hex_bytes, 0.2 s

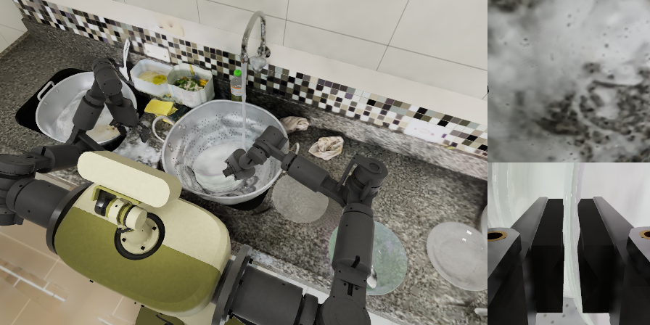R -47 1057 618, -25 89 38, -48 -46 75, 6. L -417 1006 734, 0 100 -2, 94 -1 -35, 78. Camera 1088, 0 85 53, 100 0 0

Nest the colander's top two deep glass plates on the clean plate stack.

7ED8787767D47E6811FFF800800800800800800000
